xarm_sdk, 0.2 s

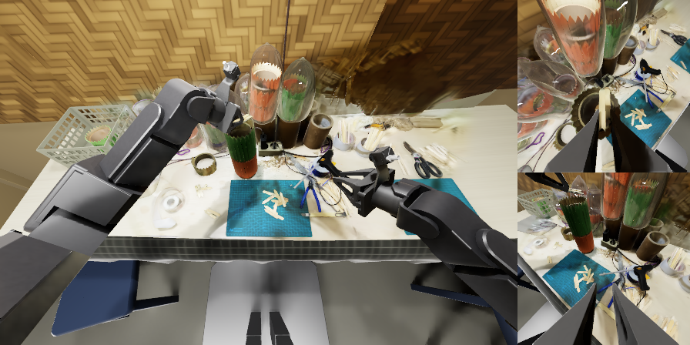R 416 -180 255, 70 48 -53, 57 -82 0, 23. L 586 80 297, 51 -47 -72, -66 -75 1, 16. Base. Camera 221 26 614, 51 0 -86, -1 -100 0
right.set_servo_cartesian([416.4, -179.8, 254.5, 179.9, -57.9, 34.5])
right.set_gripper_position(198)
left.set_servo_cartesian([585.6, 79.8, 296.9, 178.8, -44.1, -40.6])
left.set_gripper_position(135)
base.move(0.0, 0.0, 0.0)

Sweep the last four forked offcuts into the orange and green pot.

right.set_servo_cartesian([416.4, -179.7, 254.5, 180.0, -57.9, 34.4])
right.set_gripper_position(208)
left.set_servo_cartesian([590.2, 89.4, 296.5, 179.7, -43.9, -40.8])
left.set_gripper_position(0)
